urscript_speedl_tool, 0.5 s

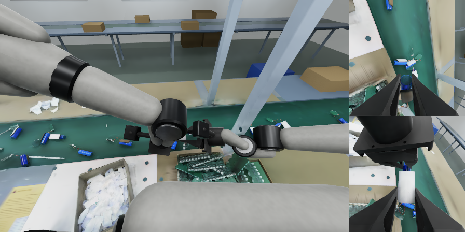R 34 381 268, -88 39 28, 10 -42 90, 28. L -50 399 281, -15 79 60, 15 -58 80, 19. Base. Camera 612, 0 72 70, 100 0 0

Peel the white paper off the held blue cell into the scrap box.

speedl(in_tool([0.000, -0.002, 0.000, 0.01, 0.00, 0.00]), a=5) # right
rq_move(185) # right
speedl(in_tool([0.079, -0.059, -0.020, 0.07, 0.09, -0.79]), a=5) # left
rq_move(255) # left
set_base([0.001, 0.000, -0.003])
